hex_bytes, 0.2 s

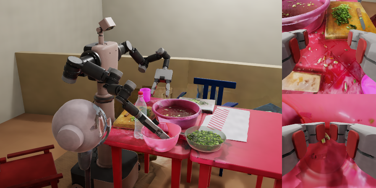R 164 801 1389, 66 71 23, 34 0 -94, 13. L 151 737 1998, -21 57 -79, -96 2 27, 105. Camera 844, 0 34 94, 100 0 0

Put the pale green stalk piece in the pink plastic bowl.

7DD7F680B8107BB7F0E12800800800800800800002
